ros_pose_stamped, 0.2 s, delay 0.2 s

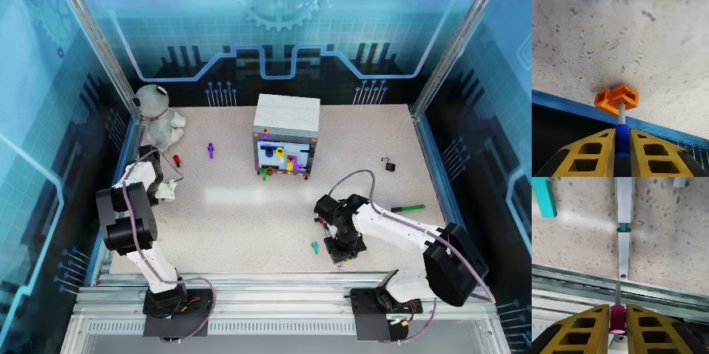R 108 -179 59, -24 -4 -97, 26 -97 -2, 9. L 305 467 55, -4 51 -86, -93 -32 -15, 9. Camera -151 34 984, 51 1 -86, 0 -100 -1
right_pose: {position: {x: 0.1083, y: -0.1789, z: 0.0594}, orientation: {x: 0.984, y: 0.129, z: -0.123, w: 0.004}}
right_gripper: {position: 0.0089}
left_pose: {position: {x: 0.3047, y: 0.4672, z: 0.0546}, orientation: {x: -0.797, y: 0.543, z: 0.164, w: 0.207}}
left_gripper: {position: 0.0094}

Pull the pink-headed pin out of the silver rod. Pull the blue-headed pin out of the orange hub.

right_pose: {position: {x: 0.1052, y: -0.1817, z: 0.0747}, orientation: {x: 0.983, y: 0.128, z: -0.128, w: 0.008}}
right_gripper: {position: 0.0000}
left_pose: {position: {x: 0.3020, y: 0.4653, z: 0.0703}, orientation: {x: -0.796, y: 0.545, z: 0.162, w: 0.207}}
left_gripper: {position: 0.0000}
